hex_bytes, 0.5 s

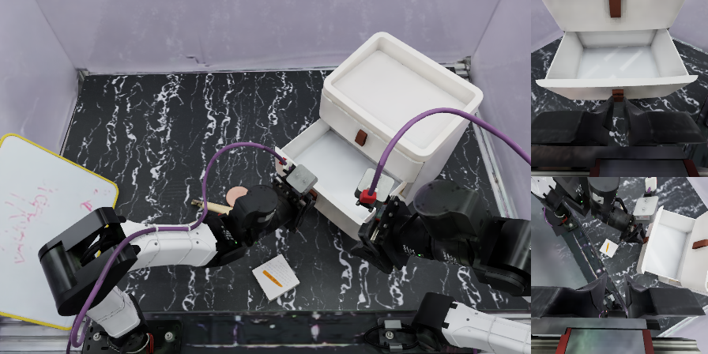R 136 674 281, -70 58 41, 50 0 87, 35. L 66 824 437, 72 28 64, 66 0 -75, 20. Camera 950, -3 86 51, 100 3 0

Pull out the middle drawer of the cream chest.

8008008008008008009CC7FD8068017FF7F7801FFF
